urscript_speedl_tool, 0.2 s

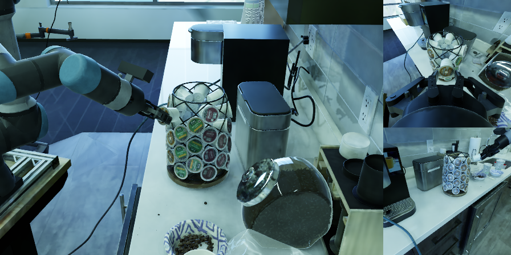R -84 490 938, 52 64 56, 74 -1 -67, 45. Camera 749, 0 49 87, 100 0 0

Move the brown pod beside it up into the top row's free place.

speedl(in_tool([0.017, 0.040, -0.012, 0.19, -0.05, -0.09]), a=5)
rq_move(240)
